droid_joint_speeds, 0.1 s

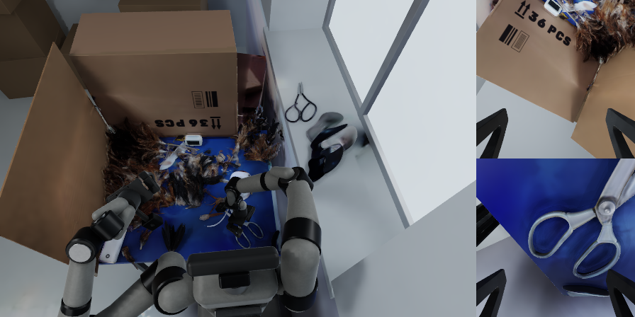R joints -69 8 -105 -75 92 60 -2, 276 -46 83, -33 -7 -94, 81 -53 -24, 89. L joints 46 69 127 -141 27 -38 -85, 280 255 529, 79 -2 -61, -31 85 -43, 89. Camera -136 -5 1282, 53 -4 -85, -9 -100 -1

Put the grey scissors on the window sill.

[-0.11, -0.48, -0.26, 0.48, 0.76, -0.02, 0.47, 0.01, 0.00, 0.00, 0.00, 0.00, 0.00, 0.00, 0.00, 0.01]
